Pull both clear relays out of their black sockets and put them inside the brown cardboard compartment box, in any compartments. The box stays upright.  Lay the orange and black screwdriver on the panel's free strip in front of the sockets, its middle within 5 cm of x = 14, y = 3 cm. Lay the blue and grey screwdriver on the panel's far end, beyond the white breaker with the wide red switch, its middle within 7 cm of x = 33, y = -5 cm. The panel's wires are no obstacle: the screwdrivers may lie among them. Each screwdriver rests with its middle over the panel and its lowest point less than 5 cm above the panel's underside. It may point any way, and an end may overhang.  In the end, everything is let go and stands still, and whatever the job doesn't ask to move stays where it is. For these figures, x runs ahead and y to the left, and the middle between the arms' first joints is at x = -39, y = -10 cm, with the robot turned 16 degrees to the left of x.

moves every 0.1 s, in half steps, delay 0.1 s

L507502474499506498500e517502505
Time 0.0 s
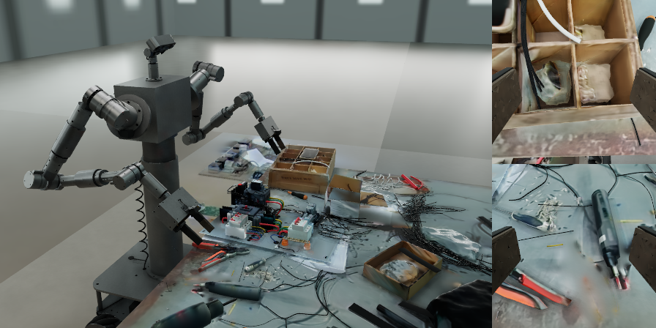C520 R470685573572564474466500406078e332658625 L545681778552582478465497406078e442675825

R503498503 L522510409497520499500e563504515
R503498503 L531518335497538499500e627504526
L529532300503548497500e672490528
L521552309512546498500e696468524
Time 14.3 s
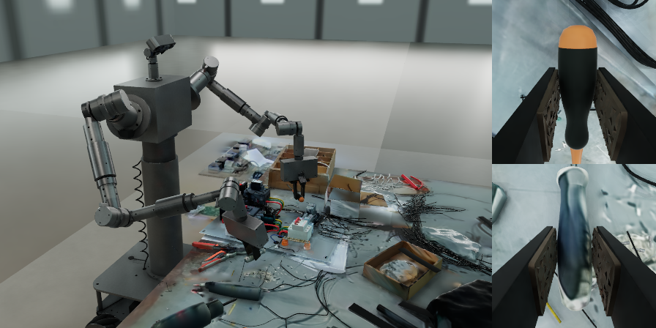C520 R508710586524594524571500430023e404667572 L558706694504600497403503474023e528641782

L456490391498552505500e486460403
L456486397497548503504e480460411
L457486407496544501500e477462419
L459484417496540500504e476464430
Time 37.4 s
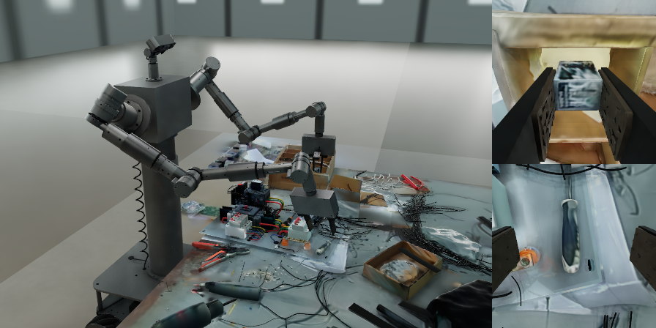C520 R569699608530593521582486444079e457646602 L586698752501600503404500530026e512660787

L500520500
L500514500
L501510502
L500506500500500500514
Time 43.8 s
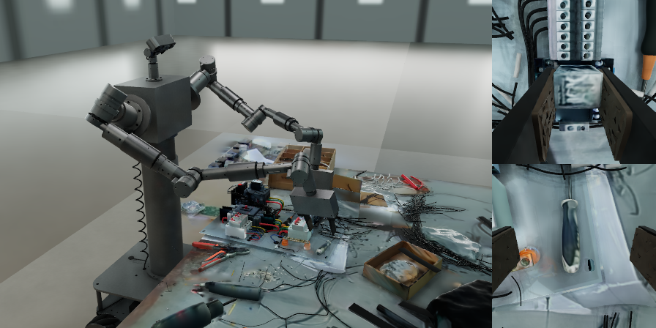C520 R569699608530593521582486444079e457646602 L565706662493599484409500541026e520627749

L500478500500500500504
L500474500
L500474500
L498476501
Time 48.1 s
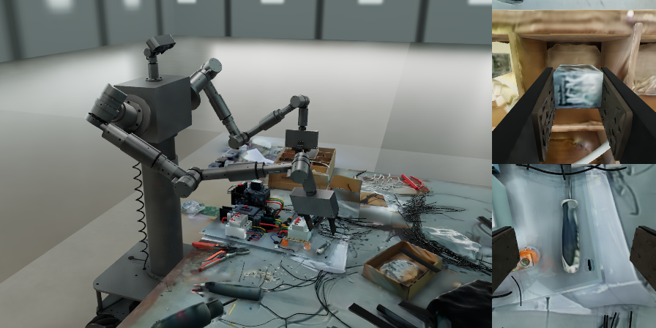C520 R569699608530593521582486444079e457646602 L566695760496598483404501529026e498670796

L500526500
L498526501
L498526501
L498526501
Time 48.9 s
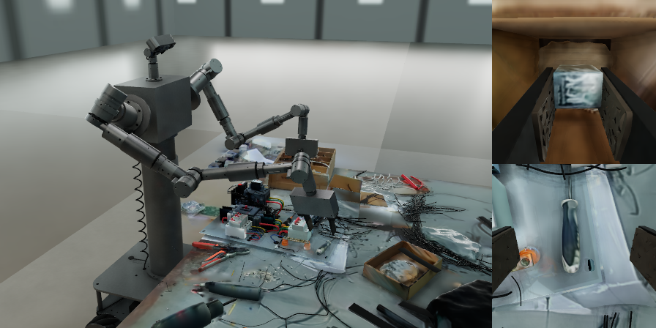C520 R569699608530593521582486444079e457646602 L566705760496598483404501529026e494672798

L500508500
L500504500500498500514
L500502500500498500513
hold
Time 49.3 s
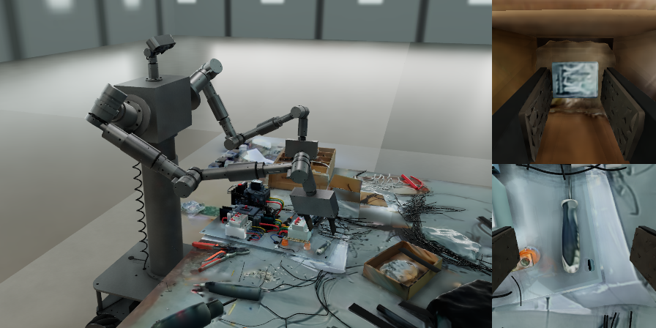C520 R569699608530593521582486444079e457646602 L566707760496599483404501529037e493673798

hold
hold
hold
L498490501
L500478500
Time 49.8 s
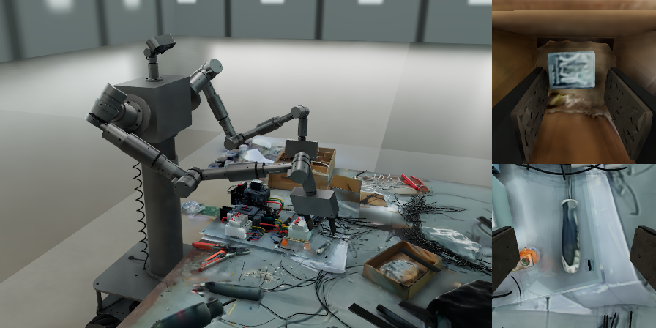C520 R569699608530593521582486444079e457646602 L566707760496599483404501529039e493673798

L502474499
L500474500
L500474500
L501474497
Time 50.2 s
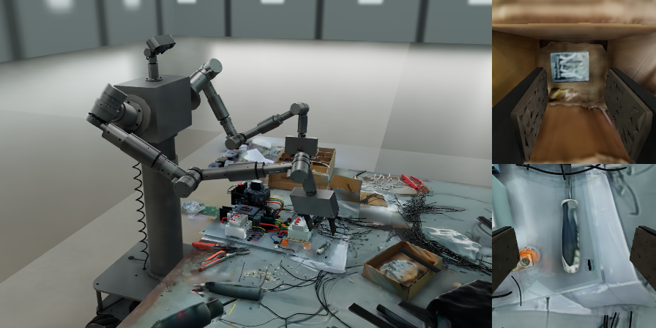C520 R569699608530593521582486444079e457646602 L566702760496599483404501529039e495672797

L502474499
L500474500
L500474500
L500472500
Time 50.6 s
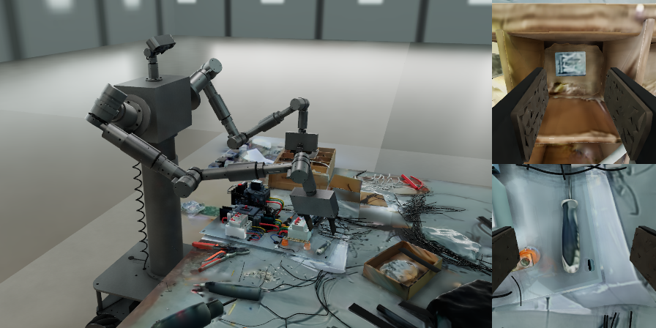C520 R569699608530593521582486444079e457646602 L566698760496599483404501529039e497671796

L502472499
L502474499
L500474500500502500539
L500474500500502500539
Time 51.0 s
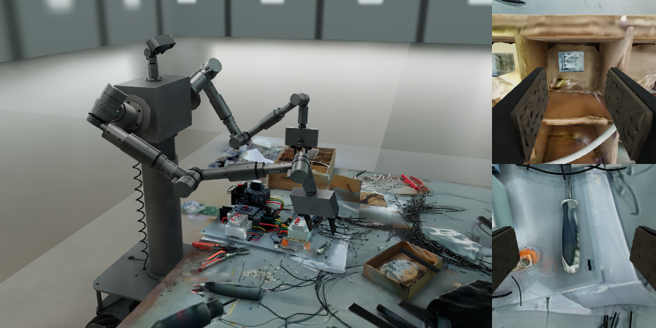C520 R569699608530593521582486444079e457646602 L566692760496599483404500529048e500669795

L502474499500500500520
L502474499
L500484500
L499494498
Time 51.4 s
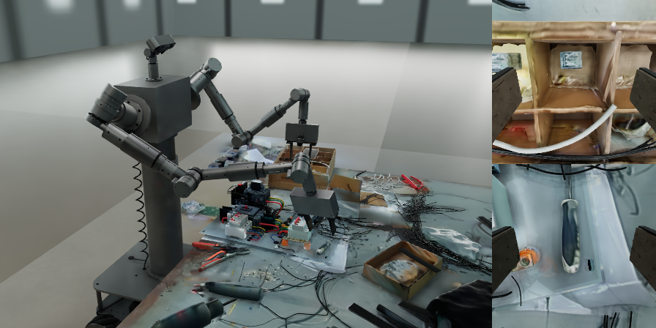C520 R569699608530593521582486444079e457646602 L566687760495599484404500529078e502668794

hold
hold
hold
hold
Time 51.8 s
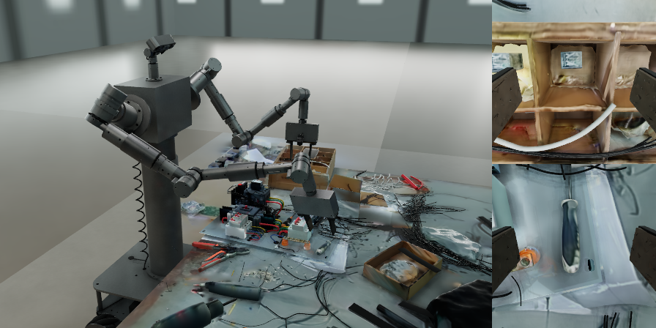C520 R569699608530593521582486444079e457646602 L566686760495599484404501529078e502668794

hold
hold
hold
hold
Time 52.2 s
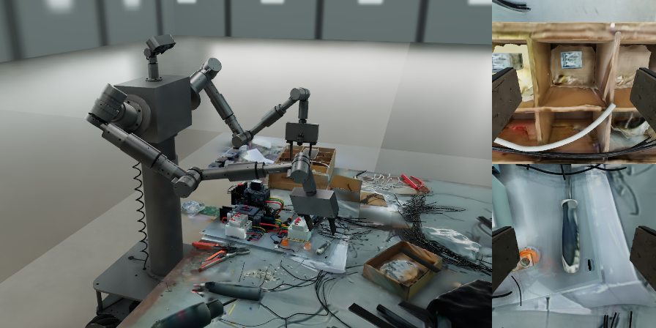C520 R569699608530593521582486444079e457646602 L566686760495599484404500529078e503668794

hold
hold
hold
hold
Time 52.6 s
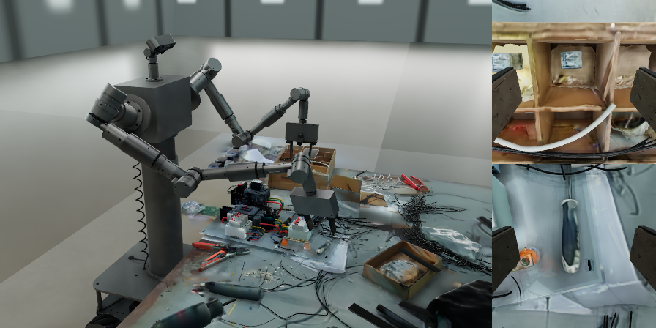C520 R569699608530593521582486444079e457646602 L566686760495599484404500529078e503668794

done
